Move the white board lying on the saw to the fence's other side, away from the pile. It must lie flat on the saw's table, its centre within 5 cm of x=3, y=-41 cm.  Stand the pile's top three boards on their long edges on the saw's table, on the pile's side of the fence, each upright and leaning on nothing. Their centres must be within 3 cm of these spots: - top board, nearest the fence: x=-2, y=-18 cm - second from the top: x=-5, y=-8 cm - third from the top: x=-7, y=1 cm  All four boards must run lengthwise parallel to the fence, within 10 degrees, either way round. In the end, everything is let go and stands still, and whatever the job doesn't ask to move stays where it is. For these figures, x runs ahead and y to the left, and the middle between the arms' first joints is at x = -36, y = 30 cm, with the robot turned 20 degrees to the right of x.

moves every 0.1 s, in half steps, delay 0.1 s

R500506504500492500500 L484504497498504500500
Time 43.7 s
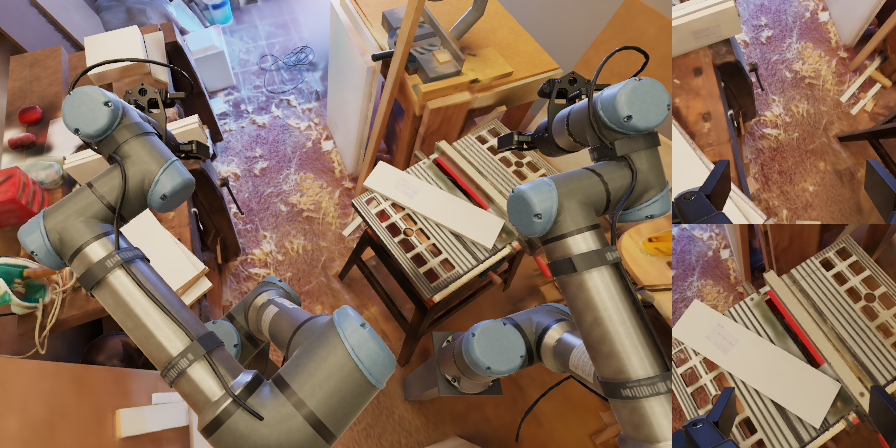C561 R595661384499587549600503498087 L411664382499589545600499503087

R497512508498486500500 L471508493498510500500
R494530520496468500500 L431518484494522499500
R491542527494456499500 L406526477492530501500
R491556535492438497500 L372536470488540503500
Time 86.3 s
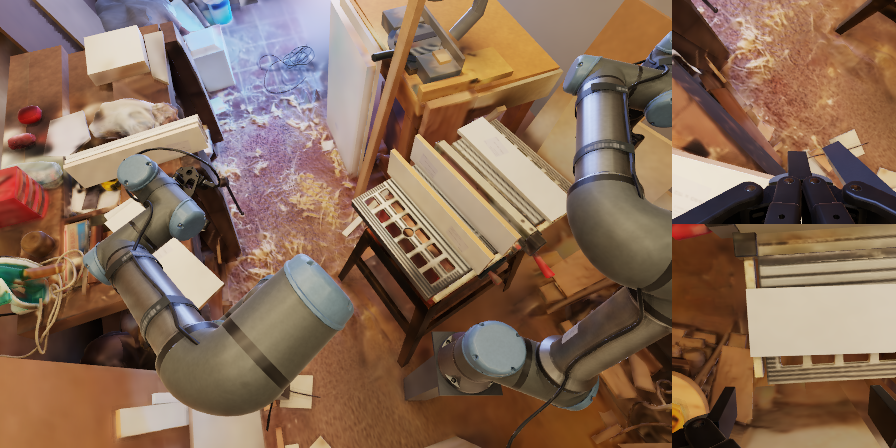C561 R664698413500600500450500587087 L394729370507599512589500454000

L358524453504526498500
L360526447504524498500
L365528443504524498500
L379528443502518498500
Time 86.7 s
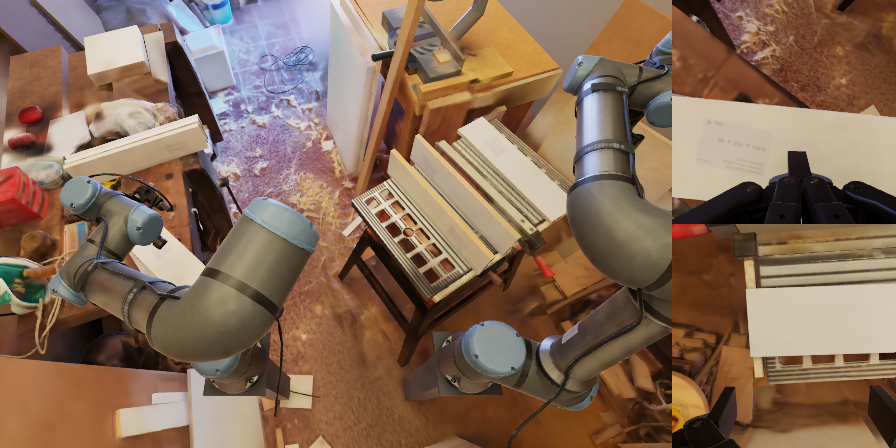C561 R664698413500600500450500587087 L368734360510599513580500440000

L393526446502512498500
L423520461
L446514473
L477506488
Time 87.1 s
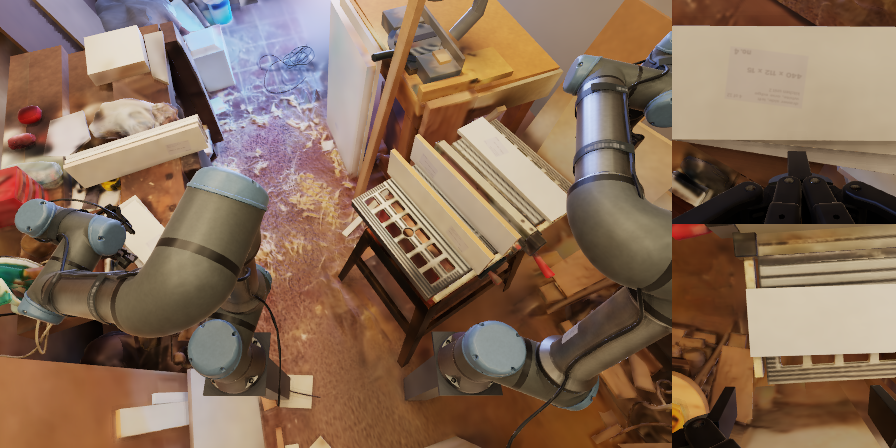C561 R664698413500600500450500587087 L353738353511598514577500436000

L490502495
hold
hold
L498512500496500504500
L498522500491500507500
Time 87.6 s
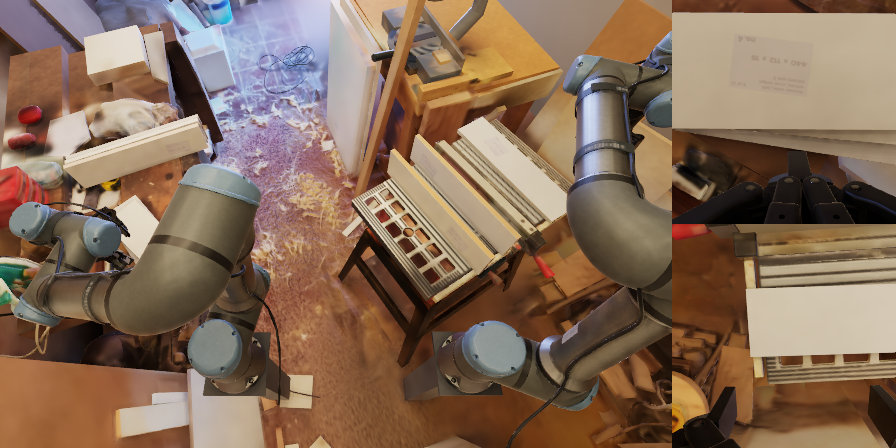C561 R664698413500600500450500587087 L351738352511598513577500436000

L500548498485502513500
L500564496481502514500
L500572498483500512500
L500566498487500509500
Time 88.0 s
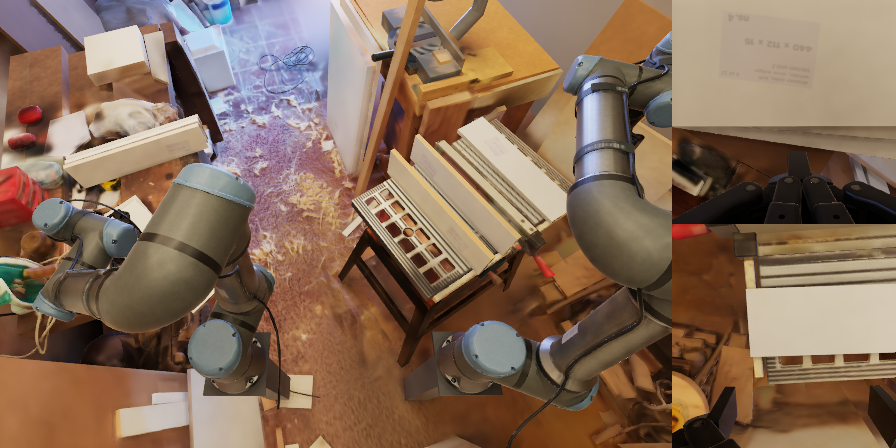C561 R664698413500600500450500587087 L351748352502600502576500435000

L502552500494500503500
L502540498
L509522507
L515510513
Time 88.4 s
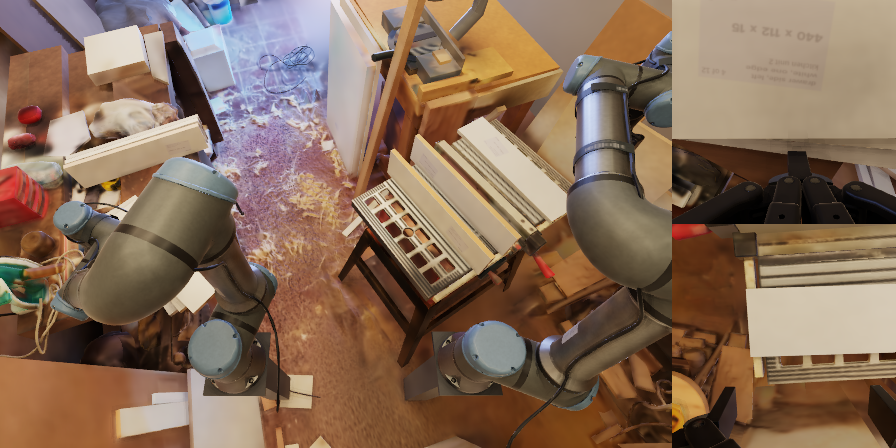C561 R664698413500600500450500587087 L351756352500600500576500435000

L526502526
L531502535
L529502533
L522502526
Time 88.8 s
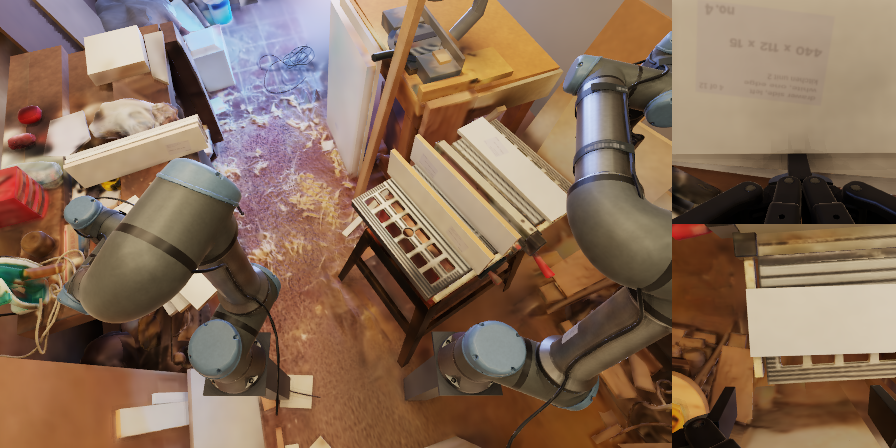C561 R664698413500600500450500587087 L356756357500600500576499435000

L509488511
L504474504502498502500
L504464504505490507500
L509464511509482511500
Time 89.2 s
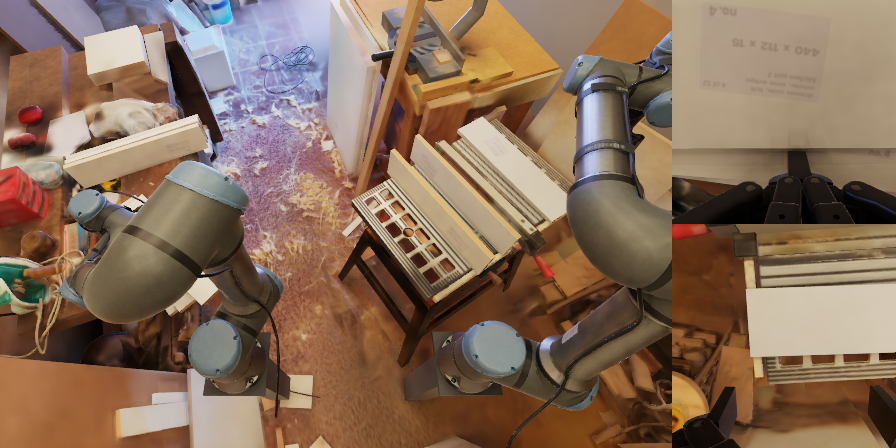C561 R664698413500600500450500587087 L357752359499600501577502437000

L522464524512466519499
L527462533518456528500
L536466542519444538521
L538472544518438542521
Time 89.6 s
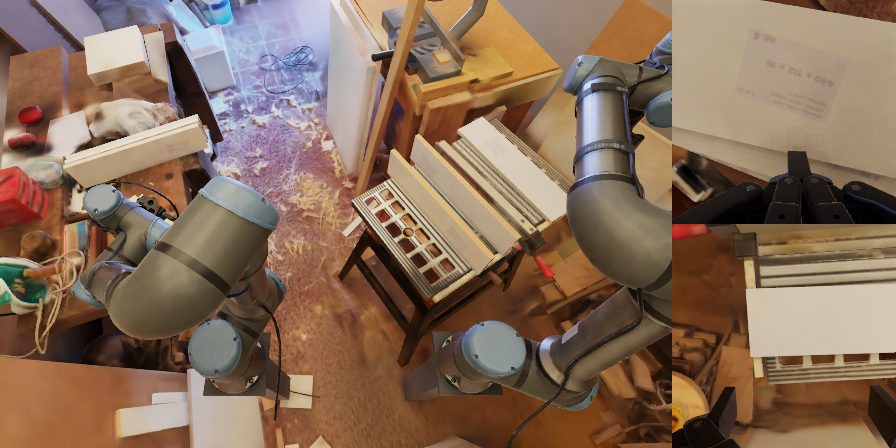C561 R664698413500600500450500587087 L361745364481598508589521460001

L544478548512434545536
L544482548508436547523
L546486548502436548516
L544486548500436548500
